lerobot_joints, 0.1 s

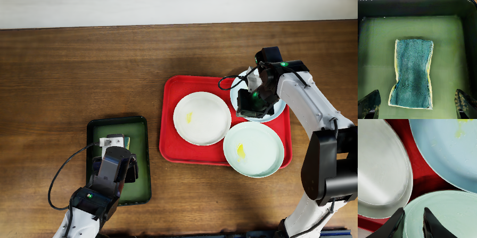R joints 5 111 82 -60 -16 11, 363 -165 86, 0 28 -96, -6 -96 -28, 18. L joints -23 54 21 -19 -16 -19, 243 195 77, 63 3 -77, 5 -100 0, 68. Camera 36 37 898, 36 -2 -93, -4 -100 0
{"right_j1.pos": 5.4, "right_j2.pos": 110.6, "right_j3.pos": 82.4, "right_j4.pos": -60.0, "right_j5.pos": -15.9, "right_j6.pos": 11.3, "right_grip.pos": 19, "left_j1.pos": -22.6, "left_j2.pos": 54.1, "left_j3.pos": 20.7, "left_j4.pos": -19.3, "left_j5.pos": -15.9, "left_j6.pos": -19.1, "left_grip.pos": 73}

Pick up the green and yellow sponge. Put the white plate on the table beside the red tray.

{"right_j1.pos": 5.4, "right_j2.pos": 110.6, "right_j3.pos": 82.4, "right_j4.pos": -60.0, "right_j5.pos": -15.9, "right_j6.pos": 11.3, "right_grip.pos": 19, "left_j1.pos": -22.3, "left_j2.pos": 53.9, "left_j3.pos": 18.8, "left_j4.pos": -18.1, "left_j5.pos": -15.9, "left_j6.pos": -18.3, "left_grip.pos": 72}
